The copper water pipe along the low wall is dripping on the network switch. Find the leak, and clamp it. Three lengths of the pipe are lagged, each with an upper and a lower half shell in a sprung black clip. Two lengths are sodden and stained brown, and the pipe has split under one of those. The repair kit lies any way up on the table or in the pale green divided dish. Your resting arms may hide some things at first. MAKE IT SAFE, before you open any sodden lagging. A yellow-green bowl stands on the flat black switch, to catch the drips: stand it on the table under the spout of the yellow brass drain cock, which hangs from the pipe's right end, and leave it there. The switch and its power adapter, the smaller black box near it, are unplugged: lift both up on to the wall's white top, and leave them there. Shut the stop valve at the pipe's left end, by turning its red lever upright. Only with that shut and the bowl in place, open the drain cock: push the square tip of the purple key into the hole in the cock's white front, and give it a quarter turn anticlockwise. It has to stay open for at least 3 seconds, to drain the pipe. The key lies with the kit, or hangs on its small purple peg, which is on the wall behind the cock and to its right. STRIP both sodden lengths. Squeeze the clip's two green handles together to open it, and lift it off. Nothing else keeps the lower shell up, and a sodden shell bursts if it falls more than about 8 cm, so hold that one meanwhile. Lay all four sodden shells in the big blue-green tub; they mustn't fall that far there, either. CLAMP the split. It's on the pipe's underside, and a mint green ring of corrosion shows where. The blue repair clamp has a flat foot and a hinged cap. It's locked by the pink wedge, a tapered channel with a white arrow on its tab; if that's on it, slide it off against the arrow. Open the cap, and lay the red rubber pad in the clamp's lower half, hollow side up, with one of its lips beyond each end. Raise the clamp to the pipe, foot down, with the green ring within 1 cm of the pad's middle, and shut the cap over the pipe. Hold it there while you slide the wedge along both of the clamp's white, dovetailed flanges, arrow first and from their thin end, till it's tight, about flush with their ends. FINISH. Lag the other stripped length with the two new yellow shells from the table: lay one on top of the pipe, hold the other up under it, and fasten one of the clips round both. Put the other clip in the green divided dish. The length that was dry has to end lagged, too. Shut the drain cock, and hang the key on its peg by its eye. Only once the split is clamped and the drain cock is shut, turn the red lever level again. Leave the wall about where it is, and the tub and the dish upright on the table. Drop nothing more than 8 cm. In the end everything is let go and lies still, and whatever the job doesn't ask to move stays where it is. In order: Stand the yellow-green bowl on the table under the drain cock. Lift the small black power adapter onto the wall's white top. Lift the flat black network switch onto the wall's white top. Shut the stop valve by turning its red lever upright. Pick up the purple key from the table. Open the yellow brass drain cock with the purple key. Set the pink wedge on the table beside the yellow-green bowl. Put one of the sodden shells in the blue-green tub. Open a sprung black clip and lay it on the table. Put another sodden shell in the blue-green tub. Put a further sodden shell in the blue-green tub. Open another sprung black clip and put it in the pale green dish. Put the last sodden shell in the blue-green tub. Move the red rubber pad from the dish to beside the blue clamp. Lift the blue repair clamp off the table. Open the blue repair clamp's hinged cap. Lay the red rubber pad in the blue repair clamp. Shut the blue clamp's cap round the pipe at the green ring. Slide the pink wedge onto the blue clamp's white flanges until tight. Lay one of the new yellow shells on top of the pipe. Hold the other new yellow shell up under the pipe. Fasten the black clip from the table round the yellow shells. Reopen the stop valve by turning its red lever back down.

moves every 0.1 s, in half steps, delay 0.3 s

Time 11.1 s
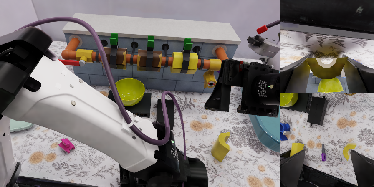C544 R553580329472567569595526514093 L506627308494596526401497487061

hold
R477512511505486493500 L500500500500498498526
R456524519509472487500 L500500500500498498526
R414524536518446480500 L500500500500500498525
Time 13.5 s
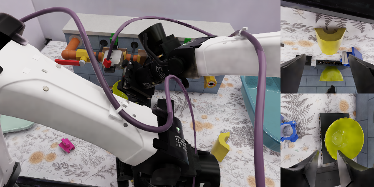C544 R496599354435569531512469594038 L508617306496597526401500486086

L494504501
hold
hold
hold
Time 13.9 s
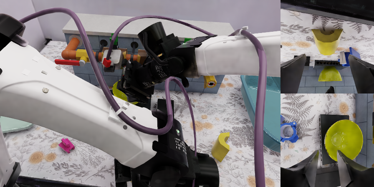C544 R495598354434569530511468594038 L507617306495596526401498486086

hold
R495524507500502498500
R489544511500504496500
R486560516
R487564514
R488552517
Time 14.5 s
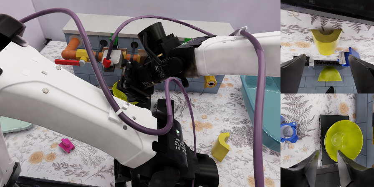C544 R495599354434569530511469594038 L507618306494596526401498486086

R490544519
R493530511502502500500
R494514505500502502500
hold
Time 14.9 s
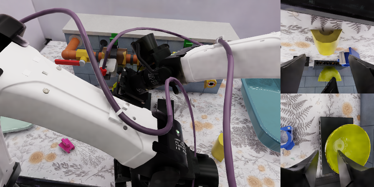C544 R492606356434569530510469595038 L507618306494596526401498486086

hold
hold
hold
R502502496
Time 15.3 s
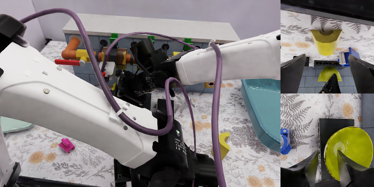C544 R490609358434569530510468594038 L507618306494596526401498486086

R504502496
R504502496
R504502496
R504504496
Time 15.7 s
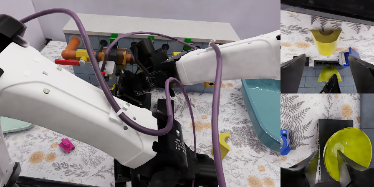C544 R490609358434568530510468594038 L507618306494596526401498486086

R504502498
R504504498
R504502498
R504502498
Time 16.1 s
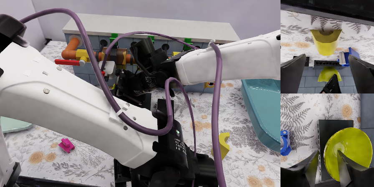C544 R490609358434568530511469594038 L507618306494596526401498486086

hold
hold
R502496502
R500496502502500500461
R500496500502500500461
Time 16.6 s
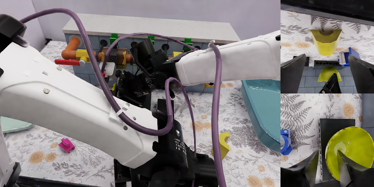C544 R490610357434569530511469595038 L507618306494596526401498486086

R500496502502500500475
R500496500
R498494502
R498494502
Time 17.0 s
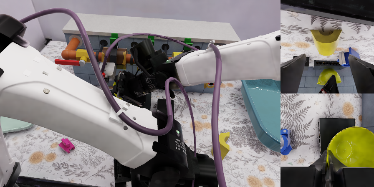C544 R491610358434569531511469594003 L507618306494596526401498486086

R498494502
R498494502
R498494502
R498494502
R498494502
R498494500
R498496500
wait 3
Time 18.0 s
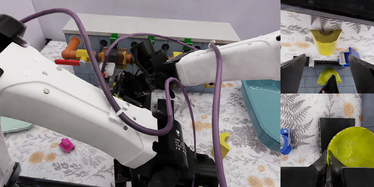C544 R491610357434569531511469594003 L507618306494596526401498486086

hold
R517480492498502498497
R536460484
R582452460496508496497
R622456442494512497497
R661484443491514493497
R675506460489516493497
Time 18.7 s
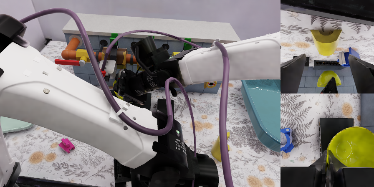C544 R492606356434568531511468594003 L507618306494596526401498486086

R676532486489514493497
R671550498487510493497
R664560505487506495497
R656560506488502499497
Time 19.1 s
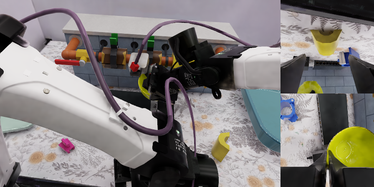C544 R514597350436567539520466592003 L507618306494596526401498486086

R631566497488498501497
R616568497490496499497
R605576516495510493497
R596582533498520484497
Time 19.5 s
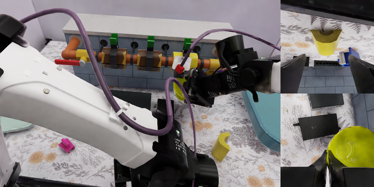C544 R538601352437567539526470592003 L507618306494596526401498486086

R587576538498528480496
R585566539495532478496
R581550539497534478496
R579540537497534478496
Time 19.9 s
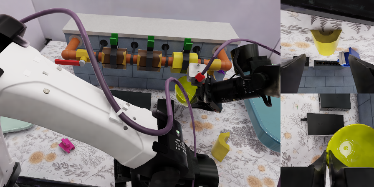C544 R541604349427560532516470594005 L507618306494596526401498486086

R579540537497534478496
R579540537497534478496
R579540537497534478496
R579540537497534478496
R579540537497534478496
R579540537497534478496
R579540537497534478496
R579540537497534478496
R579540537495534478496
R500500500500500500496
hold
R504502502
R511506505
R513512505496506498497
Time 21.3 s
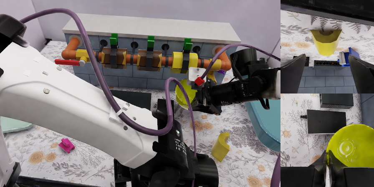C544 R542606349427561531515470594004 L507618306494596526401498486086

R513512505496506498497
R510522501495510494497
R510532497493514491497
R508538497491518489497
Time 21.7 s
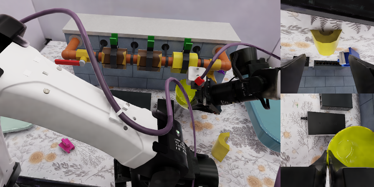C544 R541606349426560531515469594003 L507618306494596526401498486086

R506538495488520487497
R506536497489520489497
R501538494487518491497
R511544493485516492497
R522546495485516494497
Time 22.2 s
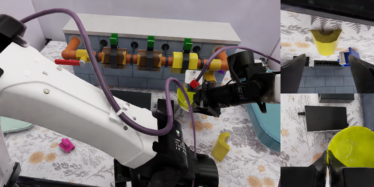C544 R543609350433565536520469593003 L507618306494596526401498486086

R532548494483512496497
R537552488480508498497
R544542497484506500497
R543530507488500501497
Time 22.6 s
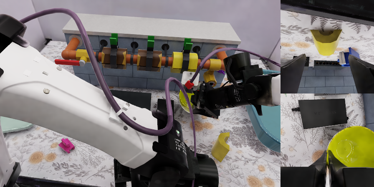C544 R545612350439569539525470592003 L507618306494596526401498486086

R531526506494496503497
R515522506496492502497
R496512504498490504497
R488508501499488506497
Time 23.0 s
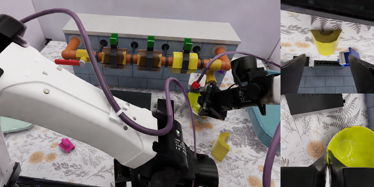C544 R552615352443571541531472591003 L507618306494596526401498486086

R486506500497490506497
R486506500497492508497
R486506500495494507497
R486506500495494507497
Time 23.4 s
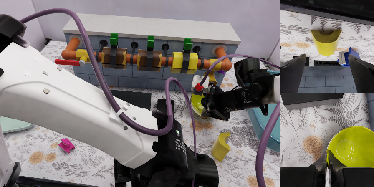C544 R556618353444572541530472591003 L507618306494596526401498486086

R488506497495494507497
R491506493494496505497
R495506491494498503497
R499506490
